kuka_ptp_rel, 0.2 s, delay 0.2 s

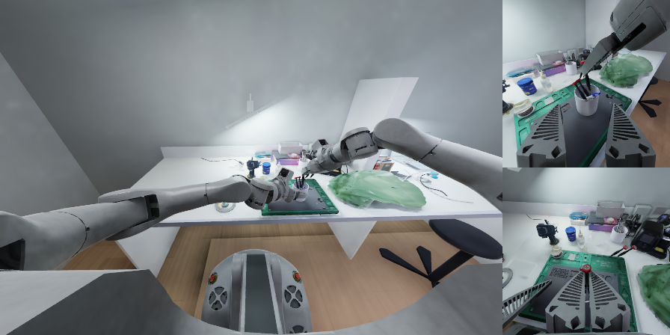R joints -40 -70 -38 -114 111 -53 -43, 384 -258 182, 66 13 -74, 19 -98 0, 7. L joints 32 30 78 -111 -76 28 39, 316 -196 127, 64 -58 -50, -67 -74 0, 117. Base. Camera -236 28 577, 87 -1 -50, -2 -100 0

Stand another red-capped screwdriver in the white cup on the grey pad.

R: PTP_REL {A1 -1.24, A2 -0.40, A3 -0.02, A4 -0.49, A5 -1.14, A6 1.12, A7 0.79}
R: GRIP(0.0)
L: GRIP(118.4)
